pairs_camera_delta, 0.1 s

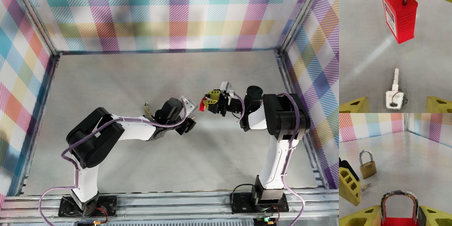R 153 -58 1013, -93 -26 25, 36 -77 53, 29. L 73 19 1023, 56 -13 82, 69 62 -37, 44. Camera 948, 0 -51 -86

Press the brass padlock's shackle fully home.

R: position x=-18 y=-7 z=+7 rotation rx=+3.2 ry=+0.0 rz=+0.0 grip=-29 | L: position x=-28 y=+9 z=-19 rotation rx=-3.9 ry=-3.5 rz=-1.7 grip=+1
